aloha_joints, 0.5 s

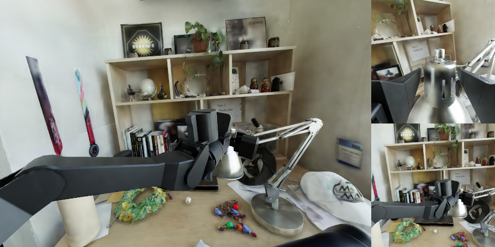R joints -15 131 112 23 -20 12, 668 -116 361, 99 9 6, 10 -98 -18, 59. Camera 258 -268 480, 77 61 -19, 61 -79 -7
[-0.262, 2.290, 1.957, 0.400, -0.353, 0.209, 0.69]

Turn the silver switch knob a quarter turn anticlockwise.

[-0.247, 2.280, 1.972, 0.363, -0.284, 0.198, 0.79]
